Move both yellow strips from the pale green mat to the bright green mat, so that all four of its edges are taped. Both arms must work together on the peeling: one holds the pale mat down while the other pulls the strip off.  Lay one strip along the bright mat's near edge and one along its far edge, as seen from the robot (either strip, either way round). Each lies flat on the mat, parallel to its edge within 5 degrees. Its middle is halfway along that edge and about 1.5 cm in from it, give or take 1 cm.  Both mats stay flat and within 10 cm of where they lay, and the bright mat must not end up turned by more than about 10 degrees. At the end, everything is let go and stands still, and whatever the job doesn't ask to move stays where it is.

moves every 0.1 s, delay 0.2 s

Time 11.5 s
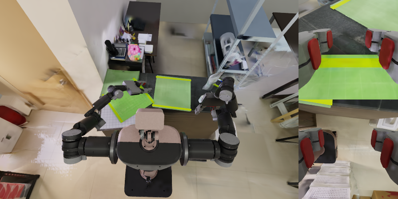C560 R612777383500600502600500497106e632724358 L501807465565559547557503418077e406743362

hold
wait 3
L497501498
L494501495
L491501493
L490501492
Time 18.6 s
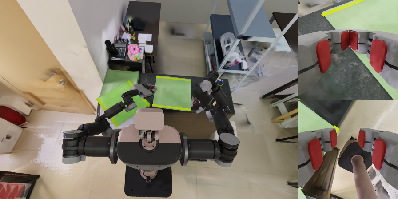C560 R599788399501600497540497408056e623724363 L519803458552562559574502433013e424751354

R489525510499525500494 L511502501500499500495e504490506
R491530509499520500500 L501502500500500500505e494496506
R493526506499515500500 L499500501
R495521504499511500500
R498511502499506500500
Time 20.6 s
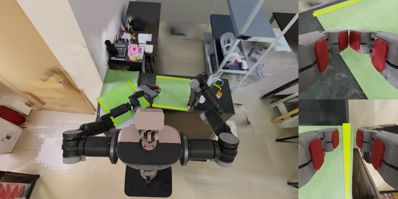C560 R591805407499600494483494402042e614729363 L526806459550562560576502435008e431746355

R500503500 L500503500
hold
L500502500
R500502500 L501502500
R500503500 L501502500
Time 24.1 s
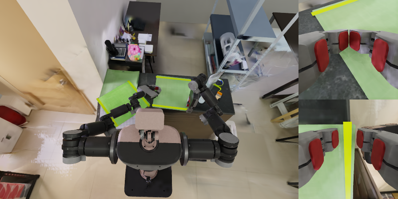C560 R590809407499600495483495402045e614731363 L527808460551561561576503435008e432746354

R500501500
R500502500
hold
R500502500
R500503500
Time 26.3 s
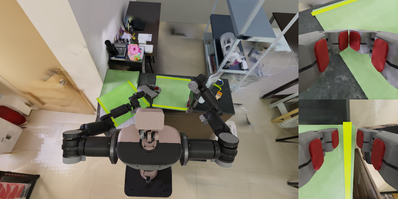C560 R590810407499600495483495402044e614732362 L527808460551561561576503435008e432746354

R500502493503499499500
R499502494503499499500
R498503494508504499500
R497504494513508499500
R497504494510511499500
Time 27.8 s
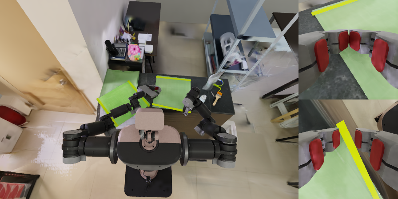C560 R588812401510599511434515426037e606749354 L527808460551561561576503435008e432746354

R498500495500501500500
R497500496499501501500
R497500496498500502500
R498500496
R499500497498500501500
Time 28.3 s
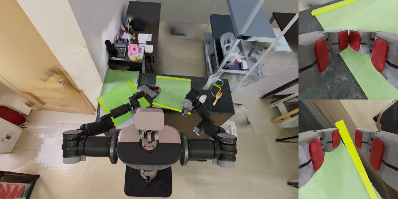C560 R586812398509599510432513428037e604750353 L527808460551561561576503435008e432746354

R499499497
R499499497499500501500
R498500498
R499500498499500501500
R499500498
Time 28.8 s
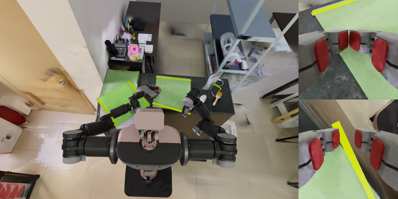C560 R586812397507599507431510428038e604750353 L527808460551561561576503435008e432746354

R498500498
R498500498499500501500
R499501498
R499501498
R499500498
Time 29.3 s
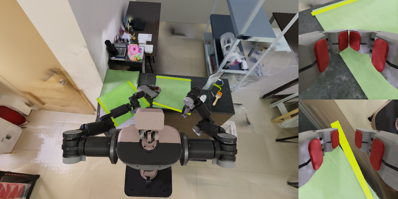C560 R585811396505600506431508428039e604750353 L527808460551561561576503435008e432746354

R499500497499500501500
R498500497
R498500498
hold
hold
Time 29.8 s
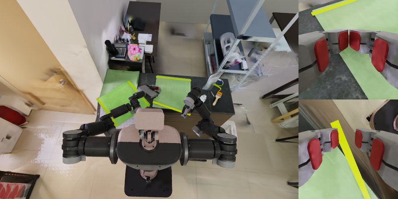C560 R584812395504600505431507428038e604750353 L527808460551561561576503435008e432746354

hold
hold
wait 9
R501495500500499501500
R501490500
R503490501502496504500
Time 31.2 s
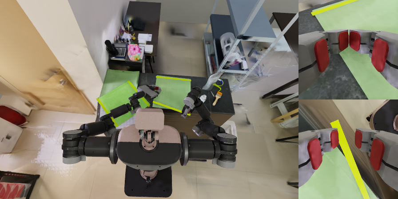C560 R584811394504600505431506428038e604750353 L527808460551561561576503435008e432746354

R504492502504494507500
R505494502504494508500
R505496502503493508500
R508498502504491510500
R509500502505489513500
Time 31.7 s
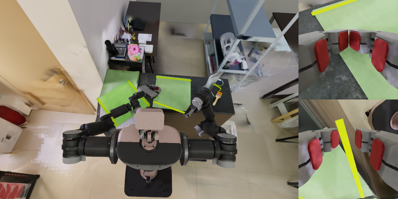C560 R585807395492599510438503421038e610752351 L527808460551561561576503435008e432746354

R511501502505488514500
R511501502506488514500
R509501501504492510500
R507502501502495506500
R503501500501498503500
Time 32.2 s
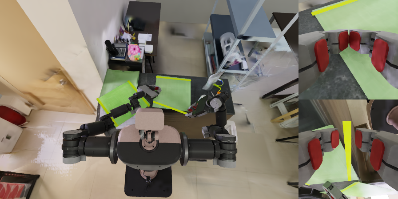C560 R589807396466593515457499410038e624756342 L527808460551561561576503435008e432746354

R502500499
hold
hold
hold
R500501500
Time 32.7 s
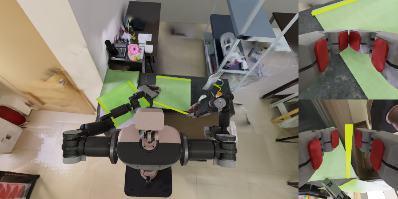C560 R590807396462591516460499408038e626757339 L527808460551561561576503435008e432746354

R500501499
R500500498 L500501500
R499501498
R500500500
R500500500
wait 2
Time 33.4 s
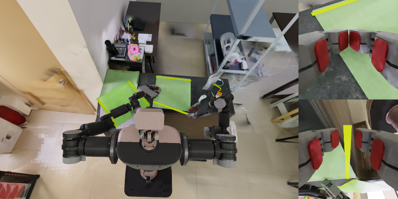C560 R590807395462591515460499408038e626757339 L527808460551561561576503435008e432746354

R500501499
R500501498
R500501498
R499501498
R499501497
R500501497
R500501498
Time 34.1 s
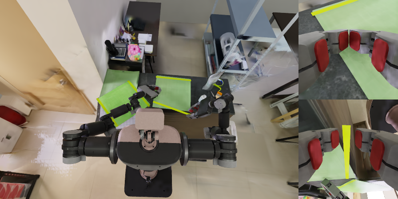C560 R590807395462591515460499408038e626757338 L527808460551561561576503435008e432746354

Re493503500
R500502499e492503500
R499503499
R500503500
R500502500
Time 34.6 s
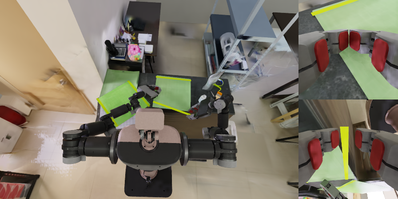C560 R590808394462591515460499408038e624758338 L527808460551561561576503435008e432746354

R500502500
R500502500
R500502499
R500503499e493503500
R500503500e492503500
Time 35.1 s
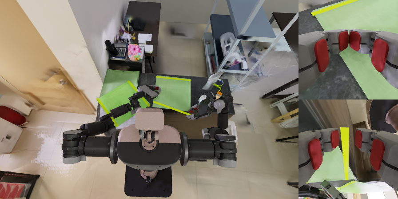C560 R590809394462591515460499408038e624759337 L527808460551561561576503435008e432746354

R499502500
R500502499
R500502500
R500503500
R500502499
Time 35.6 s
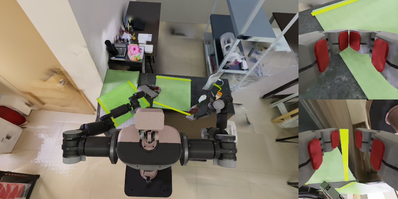C560 R590811394462591515460499408038e622760337 L527808460551561561576503435008e432746354

hold
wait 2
R499501500
R499502499500501500500
R499502498
R499502499500501500500
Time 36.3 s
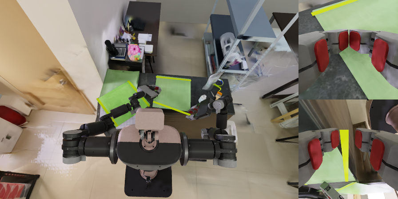C560 R590811394462591516460499409038e622760337 L527808460551561561576503435008e432746354

R499501499
R499502499500501500500
R499502499500502500500e490504499
R499502499e489504499
R499502500500501500500
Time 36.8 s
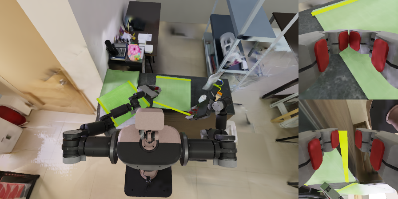C560 R590812393463591516458499409038e621761335 L527808460551561561576503435008e432746354

R499502499500502500500
R499502499
R499502499500501500500
R499502499
Re493501500
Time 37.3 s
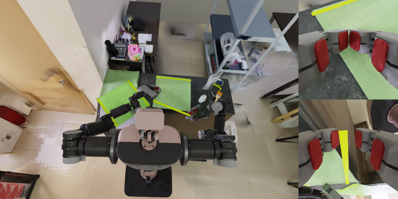C560 R589813392463591517455499410038e618763335 L527808460551561561576503435008e432746354

Re493501501
hold
hold
hold
hold
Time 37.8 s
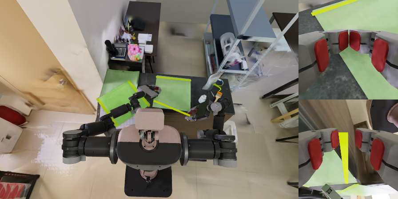C560 R589814392463591517455499411038e616763335 L527808460551561561576503435008e432746354

R501501500500502500496
R501503500500503500500
R500502499500502500485
R500501500500501500485
hold
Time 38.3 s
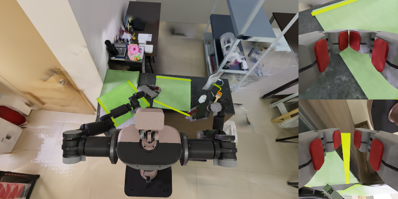C560 R589814392464591519453499412026e616764334 L527808460551561561576503435008e432746354

hold
hold
hold
hold
hold
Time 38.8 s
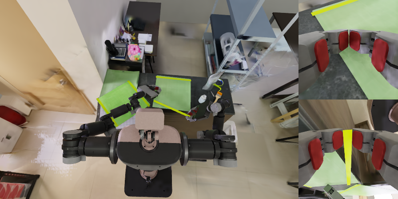C560 R589814392464591519453499412017e616764334 L527808460551561561576503435008e432746354

hold
hold
R500493500500498500500
R500486500500497500500
R500485500500497500500
R501485501500496500500e494490514
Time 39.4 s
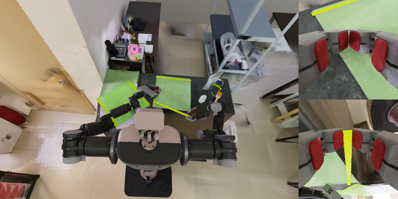C560 R589813392463591518454499411017e616763335 L527808460551561561576503435008e432746354

R501491501e493494509
R499497501
hold
hold
hold
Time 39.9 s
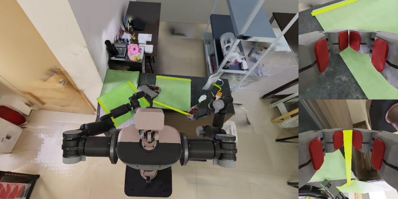C560 R589808392463591516458499409017e615760340 L527808460551561561576503435008e431747354

L498491497
L496482494
R495498503500499500500 L486473486499504502508
R490495507500497500500 L479465479498508504508
R484490512501494500500 L467470471496516508509
R479487515501493500500 L457477465495523512510
R475488518500492500500 L454476466496524512508
